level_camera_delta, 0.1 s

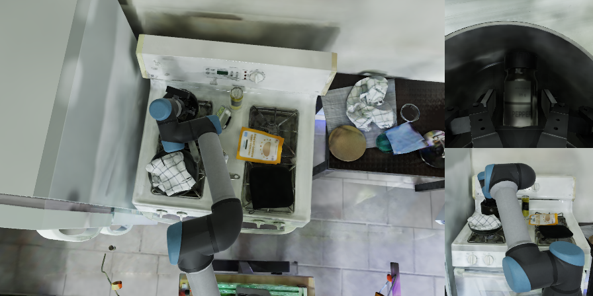R -158 1368 475, 20 92 34, 94 -8 -34, 53. Camera 1597, 0 98 21, 100 0 0

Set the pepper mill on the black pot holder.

R501500502500500500462
